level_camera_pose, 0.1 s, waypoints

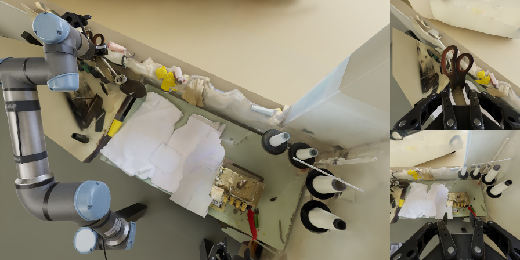R 111 612 -176, 21 89 41, 89 0 -45, 61. L -397 728 487, -9 93 35, 97 -1 25, 43. Camera 1215, 0 97 24, 100 0 0
R528653206521589541589500455061 L401682372491593535597499525043

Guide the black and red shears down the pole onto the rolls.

R528653206520589541589500455061 L397683377491593535597499526004
